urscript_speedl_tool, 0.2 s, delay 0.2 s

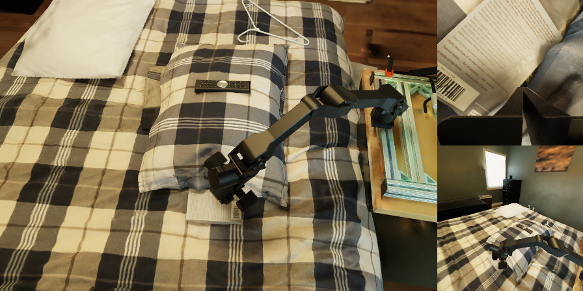R 13 983 563, -36 92 19, -63 -38 68, 0. Camera 1084, 0 80 60, 100 0 0

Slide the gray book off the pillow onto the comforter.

speedl(in_tool([-0.009, 0.009, 0.008, 0.00, -0.02, -0.12]), a=5)
rq_move(255)
